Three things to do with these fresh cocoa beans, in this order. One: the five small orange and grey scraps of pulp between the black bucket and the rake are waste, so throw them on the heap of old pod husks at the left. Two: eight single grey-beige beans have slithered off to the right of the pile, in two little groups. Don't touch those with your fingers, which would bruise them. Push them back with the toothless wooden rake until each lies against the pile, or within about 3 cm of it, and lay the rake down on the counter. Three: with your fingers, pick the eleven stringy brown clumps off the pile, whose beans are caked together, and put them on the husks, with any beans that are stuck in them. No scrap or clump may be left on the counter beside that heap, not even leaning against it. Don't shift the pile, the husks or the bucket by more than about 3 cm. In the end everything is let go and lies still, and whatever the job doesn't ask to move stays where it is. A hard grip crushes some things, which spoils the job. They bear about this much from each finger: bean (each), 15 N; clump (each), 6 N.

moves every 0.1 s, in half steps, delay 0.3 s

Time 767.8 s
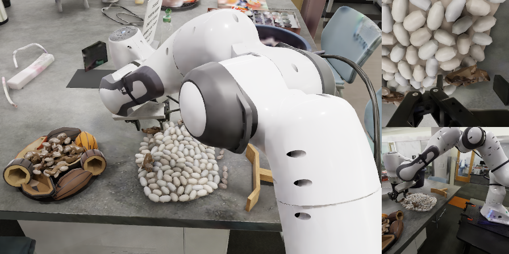C540 R469672447510598516401510504070e521564342

R502504501
hold
hold
hold
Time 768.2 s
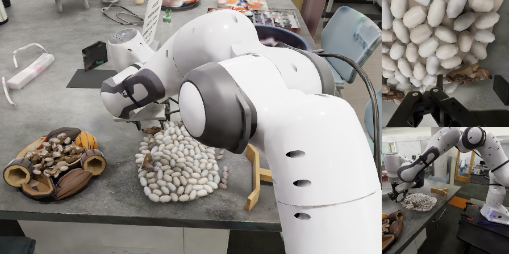C540 R469672448511598519401510504070e521564342

hold
hold
R503498499500500500489
R501498498500500500489
R501498498500500500491
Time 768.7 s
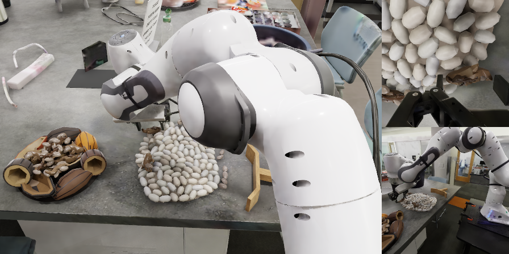C540 R469673448511597520401510504070e521564342

hold
hold
hold
hold
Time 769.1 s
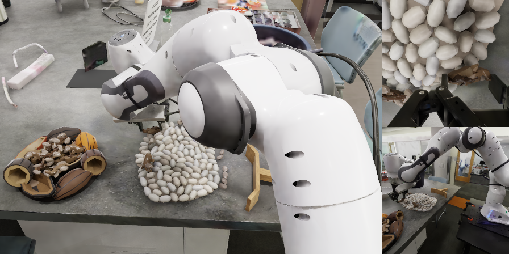C540 R469672448511597520401510504059e521564341

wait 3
R501490498
R499482497
R498458495
R497436492
R497426488
R498424481
R496442480
R496460480494498499500
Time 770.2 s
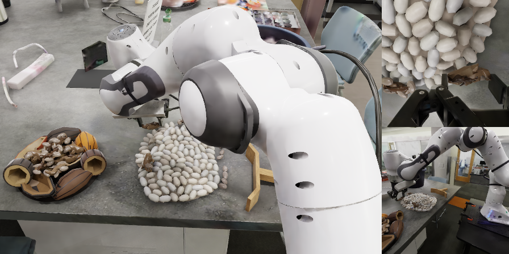C540 R469667449511597521401510504059e521562340

R497482483493498501500
R496494485493498501500
R498502486493498501500
R497502488493498501500
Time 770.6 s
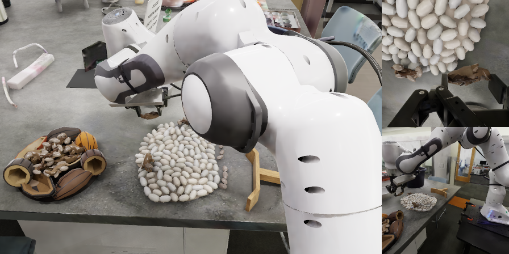C540 R469658449512597523401511505059e522558337

R496500489493498501500
R496498489493498501500
R495498491495498502500
R495496496
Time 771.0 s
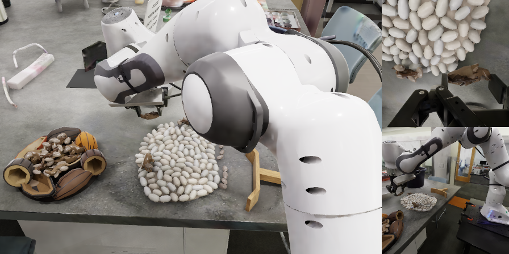C540 R469658448512597522401511505059e522558337

hold
hold
hold
R500502504
